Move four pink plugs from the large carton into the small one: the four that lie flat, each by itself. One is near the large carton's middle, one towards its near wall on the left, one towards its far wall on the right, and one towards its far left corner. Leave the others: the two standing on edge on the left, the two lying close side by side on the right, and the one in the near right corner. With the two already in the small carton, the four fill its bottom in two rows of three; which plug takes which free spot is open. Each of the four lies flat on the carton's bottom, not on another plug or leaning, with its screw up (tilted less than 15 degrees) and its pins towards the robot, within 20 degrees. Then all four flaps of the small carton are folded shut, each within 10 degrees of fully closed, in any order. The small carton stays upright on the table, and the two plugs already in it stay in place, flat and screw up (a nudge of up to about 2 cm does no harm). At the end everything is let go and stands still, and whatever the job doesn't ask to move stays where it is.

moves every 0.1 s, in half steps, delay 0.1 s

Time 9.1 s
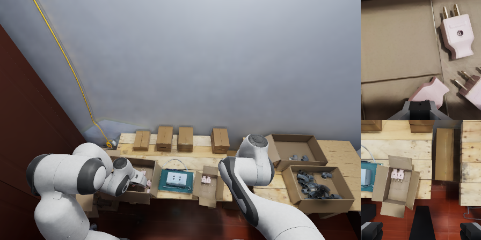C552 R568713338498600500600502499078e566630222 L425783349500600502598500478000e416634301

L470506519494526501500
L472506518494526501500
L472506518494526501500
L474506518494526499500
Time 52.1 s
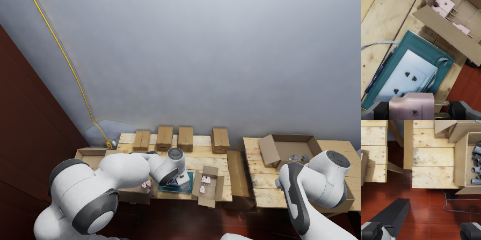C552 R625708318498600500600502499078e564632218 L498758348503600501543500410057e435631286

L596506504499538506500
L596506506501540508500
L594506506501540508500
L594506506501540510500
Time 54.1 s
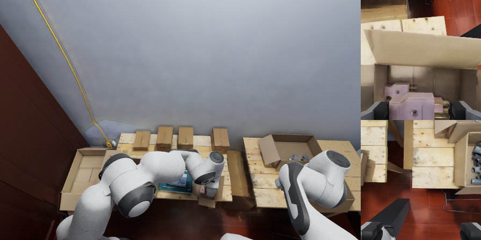C552 R625708318498600500600502499078e564632218 L544767346502600496484496401057e457650301

L504512512509504505500
L502506512509504505500
L502502512509502505500
L502500512509502505500
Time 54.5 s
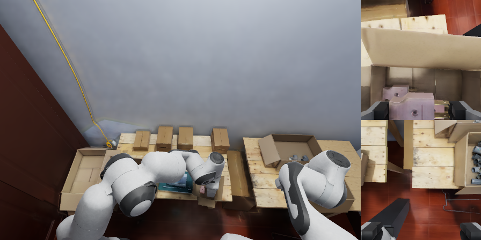C552 R625708318498600500600502499078e564632218 L544769346502600496484496401057e458651301

L500500512509502505500
L499500510509502505500
L499502506507500503500
hold
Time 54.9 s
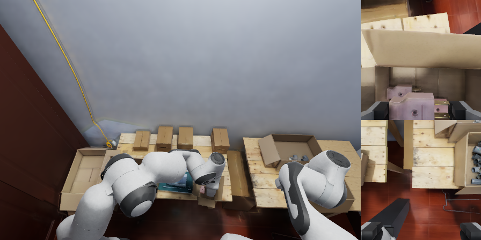C552 R625708318498600500600502499078e564632218 L544769347501600499482499402057e458651301

hold
hold
hold
hold
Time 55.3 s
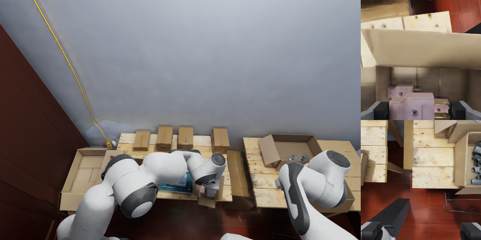C552 R625708318498600500600502499078e564632218 L544769347500600500482500402057e459652301

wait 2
L510516501512500498500
L520532501526500496500
L524544498526500496500
L521550493518500497500
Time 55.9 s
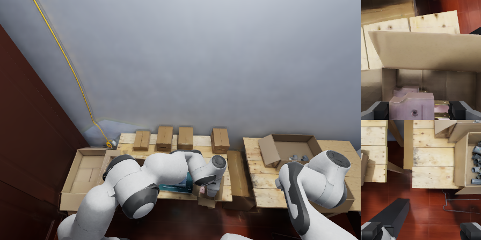C552 R625708318498600500600502499078e564632218 L546771349501600508483508402057e460653300

L513546492508500499500
L508538503
L505524509
L506518513
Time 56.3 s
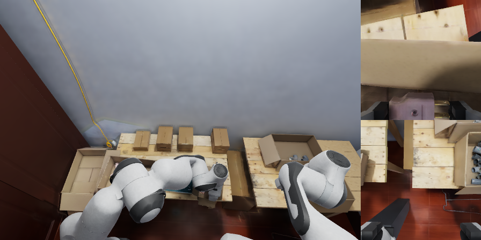C552 R625708318498600500600502499078e564632218 L548778347502599513483513402057e465656299

L508516511
L507516507
L507518505
L505518505
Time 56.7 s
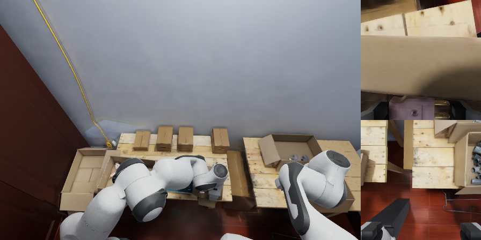C552 R625708318498600500600502499078e564632218 L549781348502599513483513402057e466659300

L505516505
L503510504
L503504504
hold
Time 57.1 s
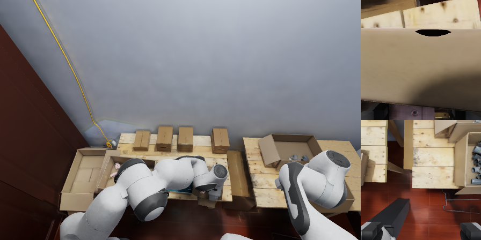C552 R625708318498600500600502499078e564632218 L549783348502599513483513402057e467660301

hold
hold
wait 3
L500500500500500500514
L500500500500500500506
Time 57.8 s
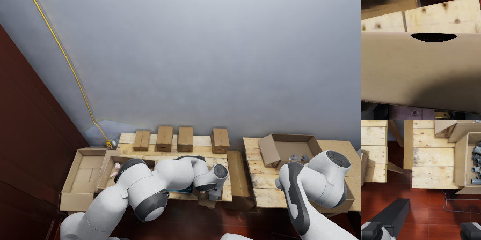C552 R625708318498600500600502499078e564632218 L550783349502599513483514402058e467660301

hold
hold
hold
hold
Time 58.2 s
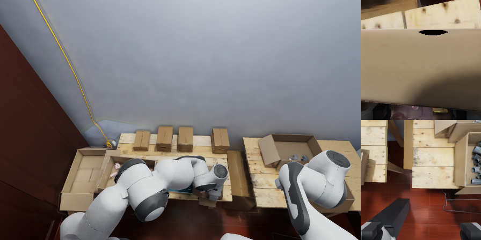C552 R625708318498600500600502499078e564632218 L550783349502599513483514402059e467660301

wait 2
L498486498
L493470497
L491468481494502501481
L486470462488502502481
L481474442482504505466
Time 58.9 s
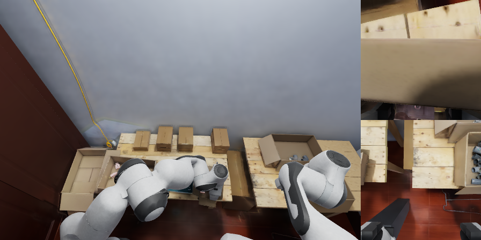C552 R625708318498600500600502499078e564632218 L550782349503599514483514402041e467660300

L473480427477504505487
L469484424475504506474
L467484428475504506493
L468484446481504505500
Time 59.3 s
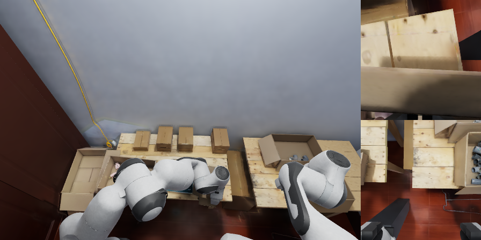C552 R625708318498600500600502499078e564632218 L551782341502600508482508402002e466659300

L469490456484504504500
L470496462488502502500
L473494466488502502500
L478498471490502501500
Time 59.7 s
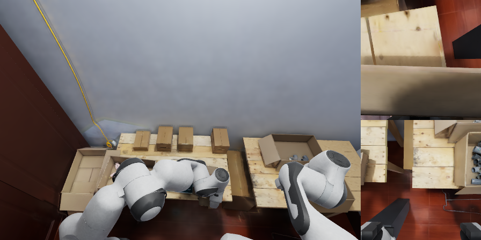C552 R625708318498600500600502499078e564632218 L549783337500600504481504402000e466658300

L483500478490502499500
L485502482492502499500
L486506484492502499500
L488510486492502499500
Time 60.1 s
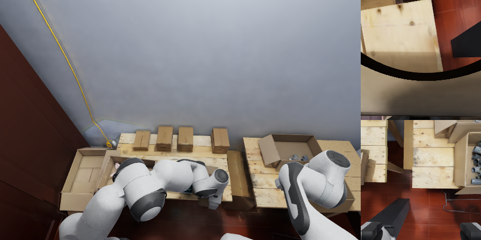C552 R625708318498600500600502499078e564632218 L548784336499600504481503402000e466658300

L490514487492502497500
L492516489492502497500
L493512491492502497500
L493508493492502499500
